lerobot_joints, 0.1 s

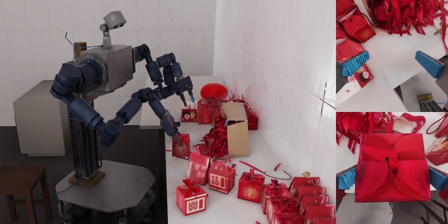R joints 145 -90 19 94 26 -91 -122, 474 -118 122, 51 18 -84, 34 -94 0, 89. L joints -116 -94 140 -136 -3 136 -41, 405 282 199, 42 -8 -91, -21 -98 -1, 92. Camera 954 -1615 854, -32 88 -34, 94 34 0
{"right_j1.pos": 144.9, "right_j2.pos": -89.8, "right_j3.pos": 18.5, "right_j4.pos": 93.8, "right_j5.pos": 25.6, "right_j6.pos": -90.6, "right_j7.pos": -122.3, "right_grip.pos": 97, "left_j1.pos": -116.0, "left_j2.pos": -93.6, "left_j3.pos": 139.9, "left_j4.pos": -135.8, "left_j5.pos": -2.7, "left_j6.pos": 135.8, "left_j7.pos": -40.8, "left_grip.pos": 100}

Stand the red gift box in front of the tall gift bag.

{"right_j1.pos": 143.3, "right_j2.pos": -81.8, "right_j3.pos": 21.3, "right_j4.pos": 96.1, "right_j5.pos": 28.0, "right_j6.pos": -86.3, "right_j7.pos": -128.1, "right_grip.pos": 90, "left_j1.pos": -116.0, "left_j2.pos": -93.6, "left_j3.pos": 139.9, "left_j4.pos": -135.8, "left_j5.pos": -2.7, "left_j6.pos": 135.8, "left_j7.pos": -40.8, "left_grip.pos": 100}
